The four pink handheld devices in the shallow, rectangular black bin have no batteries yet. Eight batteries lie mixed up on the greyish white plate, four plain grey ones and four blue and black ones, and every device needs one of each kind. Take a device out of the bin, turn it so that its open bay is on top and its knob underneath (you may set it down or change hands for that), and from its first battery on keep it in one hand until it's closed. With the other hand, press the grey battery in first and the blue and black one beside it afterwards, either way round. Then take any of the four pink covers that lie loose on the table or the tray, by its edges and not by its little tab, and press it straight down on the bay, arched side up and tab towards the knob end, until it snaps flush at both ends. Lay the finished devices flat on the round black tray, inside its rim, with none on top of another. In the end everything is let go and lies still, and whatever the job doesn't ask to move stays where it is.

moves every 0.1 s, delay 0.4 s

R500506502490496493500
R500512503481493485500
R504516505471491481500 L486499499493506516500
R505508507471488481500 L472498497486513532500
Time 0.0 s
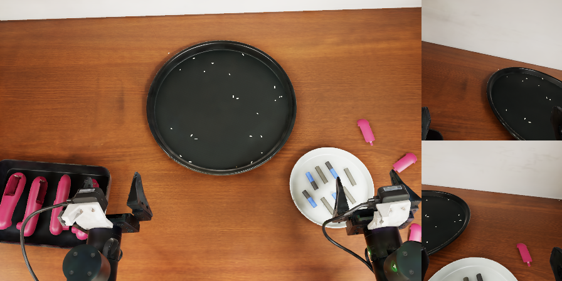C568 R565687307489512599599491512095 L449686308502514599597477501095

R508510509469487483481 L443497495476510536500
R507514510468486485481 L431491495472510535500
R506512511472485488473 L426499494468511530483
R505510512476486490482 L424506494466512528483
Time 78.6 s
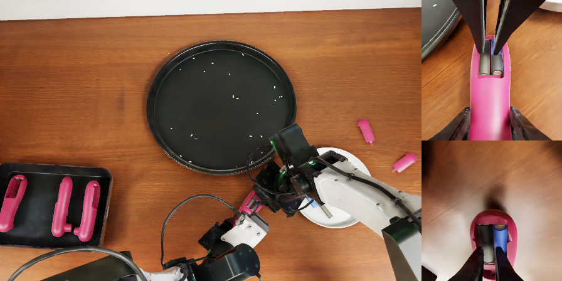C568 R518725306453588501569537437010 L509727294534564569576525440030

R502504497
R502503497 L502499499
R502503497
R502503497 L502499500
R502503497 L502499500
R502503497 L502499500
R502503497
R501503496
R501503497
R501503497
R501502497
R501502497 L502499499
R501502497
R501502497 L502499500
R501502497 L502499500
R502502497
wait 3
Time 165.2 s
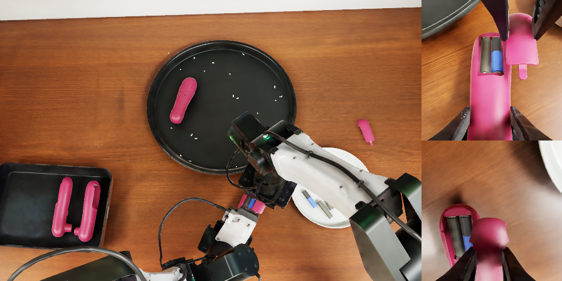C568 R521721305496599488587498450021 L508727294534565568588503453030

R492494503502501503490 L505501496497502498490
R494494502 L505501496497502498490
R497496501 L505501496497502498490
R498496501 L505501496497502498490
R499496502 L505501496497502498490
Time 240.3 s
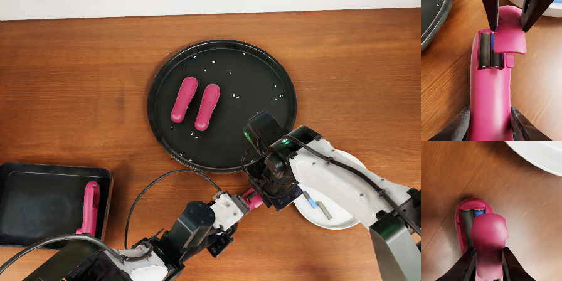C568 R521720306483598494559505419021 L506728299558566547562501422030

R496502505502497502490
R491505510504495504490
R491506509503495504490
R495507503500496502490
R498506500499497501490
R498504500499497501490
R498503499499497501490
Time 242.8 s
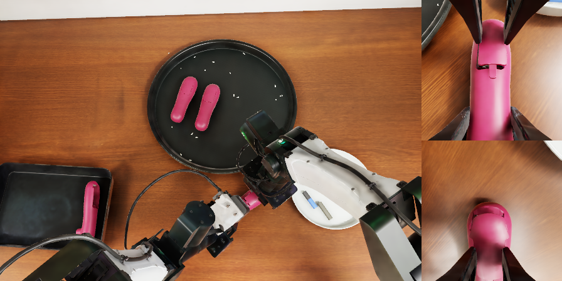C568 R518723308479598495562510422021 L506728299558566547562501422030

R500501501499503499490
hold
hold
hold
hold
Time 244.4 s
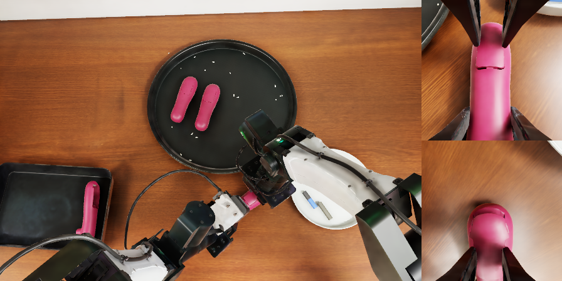C568 R518724308480598494561508421021 L506728299558566547562501422030

R511528478491501493490
R511528478491501493490
R511528478491501493490
R504508496498502499490
R497487515506503504490
R501487509505502502514
R504486502504501500509
R506480504506501501505
R508473507508501501500
R508472507509501502500
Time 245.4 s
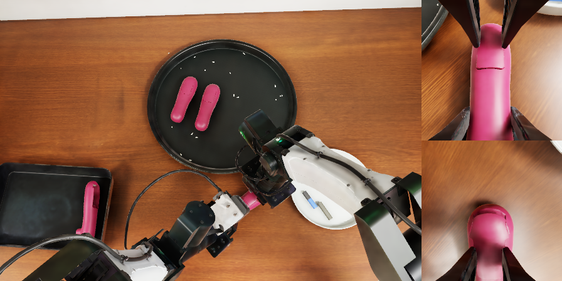C568 R518724308480598494561508421023 L506728299558566547562501422030

R508476507508501502500
R506484504505500501500
R505490502503500500500
R502497501502500501480
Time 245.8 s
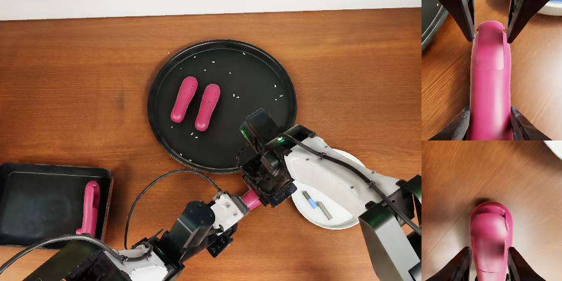C568 R519721309479598496560510421029 L506728299558566547562501422030

R499502502501500501480
R500507500500500501491
R500511499498500500500
R500509498
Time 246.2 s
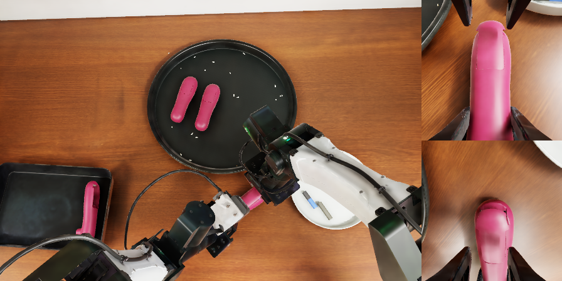C568 R519720309478598497560511420019 L506728299558566547562501422030

R501507499
R504511494497500499500
R507519488495499497500
R509526482492499495500
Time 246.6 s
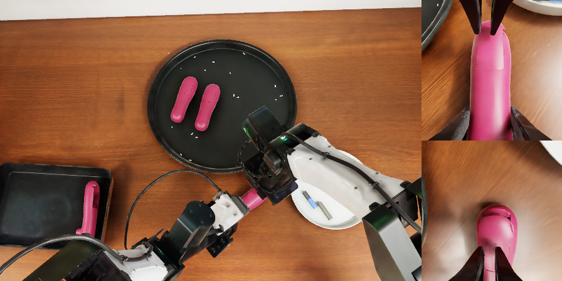C568 R519723310479598496560509420010 L506728299558566547562501422030

R512530477490499493500
R513530478490499494500
R513529478491499494500
R513529477491499494500
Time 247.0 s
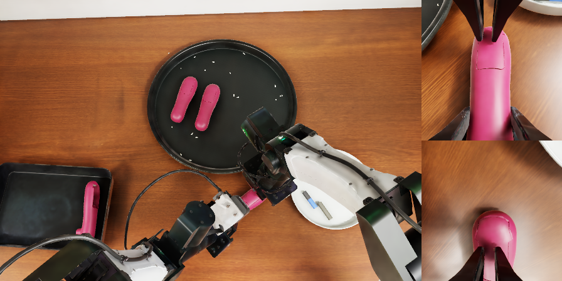C568 R519724310479598495559509420010 L506728299558566547562501422030

R512529477491499494500
R513529477491499494500
R513529477491499494500
R513529477491499494500
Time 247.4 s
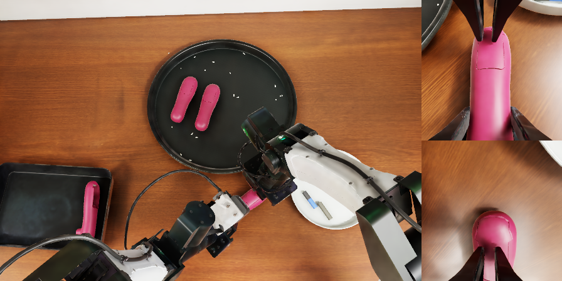C568 R519724310479598495559508420010 L506728299558566547562501422030

R513529477491499494500
R505500496499500499500
R498472515507501504500
R501470511504501502500
R502468506502500501500
R503477502
R501485502503499502500
R500486503504499502500
R500486503504499502500
R500486503504499502500
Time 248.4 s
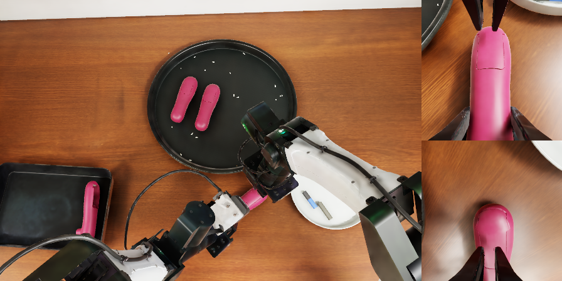C568 R519721310481598492559505419010 L506728299558566547562501422030

R499486504504499502500
R513483500511479501500
R527481497517460500500
R540484492520448497500
R547493488519443494500
R547499486518441491500 L504470510503496496490
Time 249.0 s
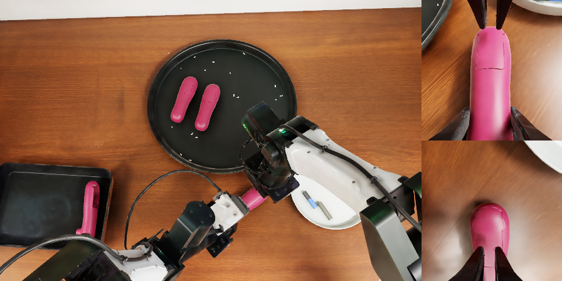C568 R520720309481598493561506421010 L506728299558566547562501422030

R547500485517440490500 L508440520506492493490
R546501486517441489500 L508430534506486493490
R546502486516441488500 L512426550507483491490
R544505486515445487507 L513441573506478492490
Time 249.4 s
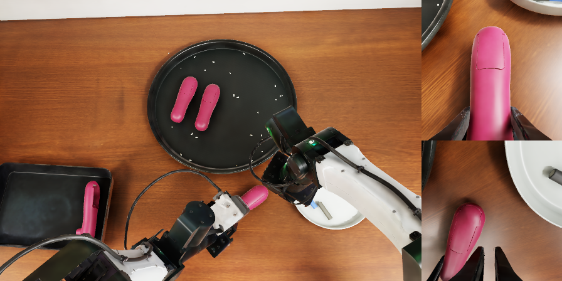C568 R533714306482598503591517461010 L505727298557568546562501422030

R542507485513449487507 L507459588503474495490
R536509488511458488506 L506473600504472495490
R530510490509465489500 L505477604506472493490
R520517492502474491500 L507480597509475492490
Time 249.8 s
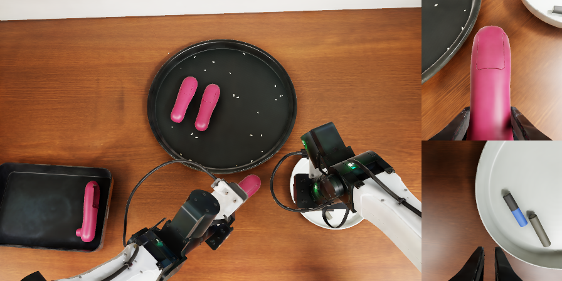C568 R547713303486598512598512515013 L503716306546572552574502433030

R514525492496480492500 L507481591511477491490
R509527493493487494500 L509493568510483492490
R507527492492492495500 L509504552509487493490
R505519492494495497500 L507509531507492494490
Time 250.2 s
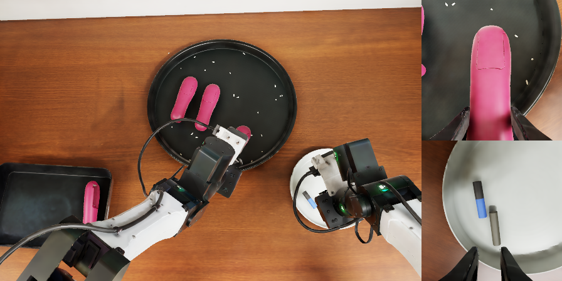C568 R556715301490598519588500548018 L502717334527574561590503457030

R504513493496497498500 L505509520506495495490
R504510493497498498500 L507492518507497494490
R503509493497498498500 L507486516506498495490
R503509493497499498500 L506485514505499495490
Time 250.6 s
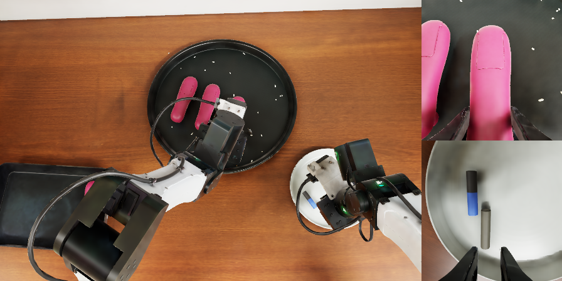C568 R557720301492599513583499556018 L503725348519572567595503470030

R503509493497499498500 L506485514505499495490
R503507494 L507485514505499495490
R502504496 L507485514505500495490
R501502499 L505495511504500496490
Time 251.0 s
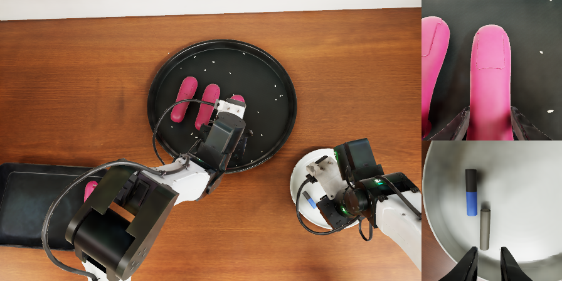C568 R558721301492599512583499556018 L503726349519570569596502472030

R500501499 L503505508502500497490
L502508506
L502507506501500498490
L502505506501500498490
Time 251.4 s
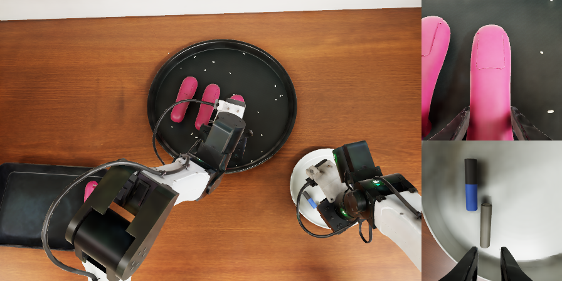C568 R558722300494599511582499557018 L503726350519569570596501473030

L503504506
L503502506501500498490
L503499507
L503500506501500498526
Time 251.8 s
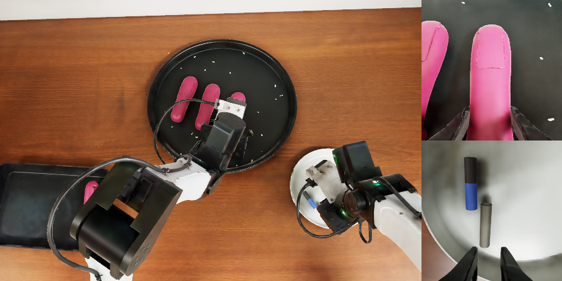C568 R558723299494599510582499557018 L504726351520567571596500473030

L503500506501500498526
L503498507501500498516
L504495507502500498500
L504494507502500497500
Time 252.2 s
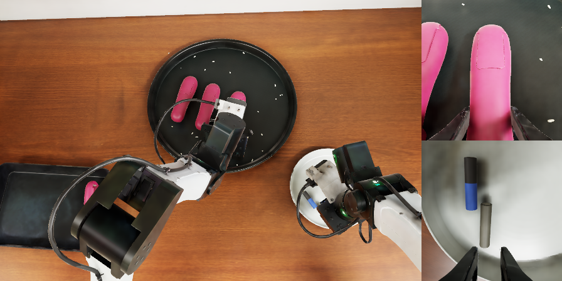C568 R558723299494599510582499557018 L504727351520567571596500473038

L504494507502500497500
L504494507502500498500
L504494507
L503494506
L502495504
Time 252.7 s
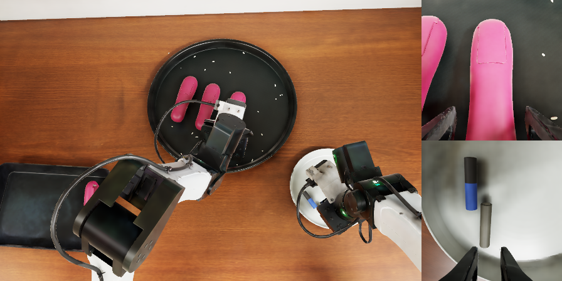C568 R558723299494599510582499557018 L504728351520568571596500473055

L502498502
L502498501
hold
hold
